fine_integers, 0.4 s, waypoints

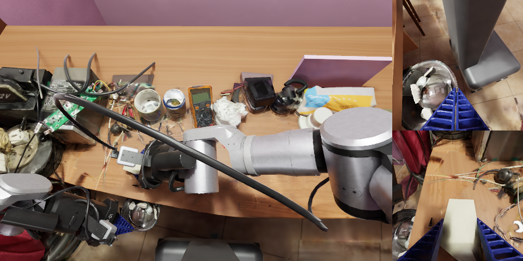R 249 196 34, 8 70 -71, 99 -11 0, 56. L 74 215 -27, -24 -67 -70, -92 38 -5, 4. Camera 133 4 703, 32 4 -95, 3 -100 -3
24910,19573,3388,-18738,-16813,-7655,5623,7352,21485,-2654,13318,-20401,6228,432

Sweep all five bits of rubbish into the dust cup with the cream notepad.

22915,20221,3285,-18751,-16771,-7558,4498,7596,23735,-2712,13407,-20402,6232,0
